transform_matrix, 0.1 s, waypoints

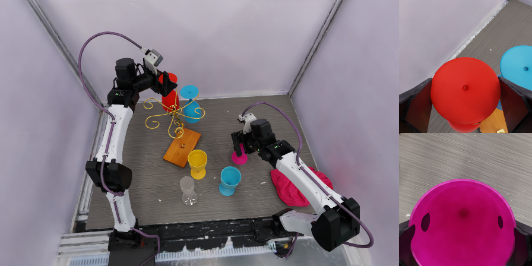R 325 -185 188, 67 24 -70, 34 -94 0, 79. L 543 117 382, 64 -74 -21, -76 -65 -3, 76. Camera -96 26 979, 53 -3 -85, -7 -100 -1
right matrix: 0.656 0.342 0.672 0.325 0.243 -0.940 0.241 -0.185 0.714 0.005 -0.700 0.188; gripper: 0.079
left matrix: 0.115 -0.760 0.640 0.543 -0.181 -0.650 -0.738 0.117 0.977 -0.031 -0.213 0.382; gripper: 0.076

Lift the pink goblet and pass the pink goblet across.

right matrix: 0.640 0.345 0.686 0.324 0.237 -0.938 0.251 -0.185 0.731 0.002 -0.683 0.198; gripper: 0.060
left matrix: 0.120 -0.758 0.642 0.538 -0.160 -0.653 -0.741 0.130 0.980 -0.014 -0.200 0.381; gripper: 0.055
